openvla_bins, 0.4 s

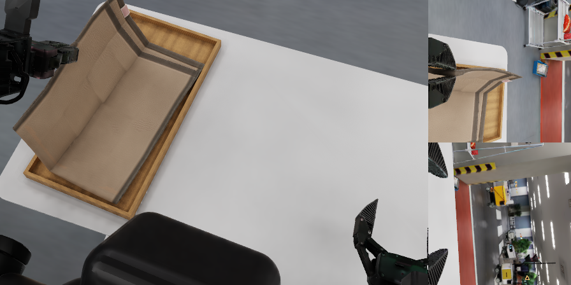R 337 101 945, 27 -84 48, 96 29 -3, 94. L -299 -192 1100, 24 -27 93, 95 29 -16, 9. Camera 1087, 0 -45 -89

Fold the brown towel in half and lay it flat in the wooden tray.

128 128 128 128 128 128 255 117 122 130 128 128 128 0
